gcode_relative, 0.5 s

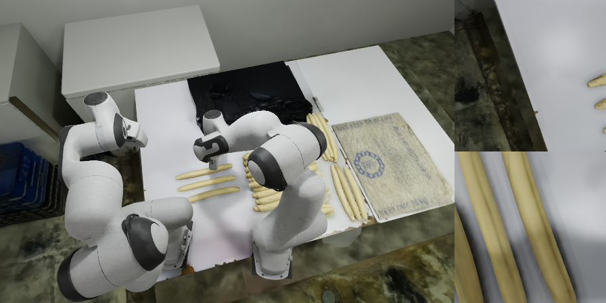R 342 62 130, -22 -5 -97, 98 0 -22, 45. L 263 415 337, -4 3 -100, -2 -100 -3, 78. Camera -174 -14 1209, 46 2 -89, 8 -100 2

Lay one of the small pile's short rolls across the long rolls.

T1 G91 G1 X15.0 Y-111.6 Z8.5 A-3.5 B1.7 C-31.0 S46.1
